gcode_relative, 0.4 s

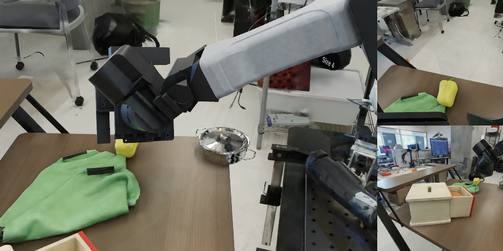R 625 -34 87, 56 -70 -45, -81 -57 -13, 74. Camera 331 552 498, 25 -82 -52, -96 -30 0

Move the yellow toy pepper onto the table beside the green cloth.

G91 G1 X2.9 Y-6.2 Z-4.7 A0.2 B-0.2 C-0.4 S74.0
